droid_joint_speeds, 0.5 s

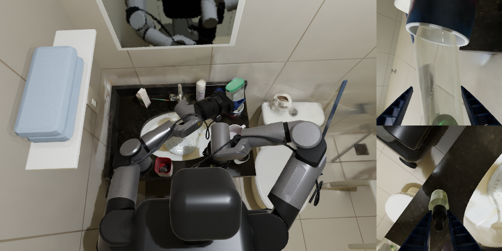R joints -105 -60 98 -127 85 -66 49, 261 -115 73, -6 0 -100, 78 63 -5, 24. L joints -74 15 -55 -61 -110 -18 86, 553 -232 173, 47 -82 -33, 80 55 -23, 74. Camera 40 -3 1106, 37 0 -93, -4 -100 -2

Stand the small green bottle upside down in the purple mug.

[-0.03, -0.07, -0.04, 0.00, -0.09, -0.03, -0.07, 1.00, 0.21, 0.28, 0.10, -0.57, -0.46, -0.19, -0.45, 0.26]
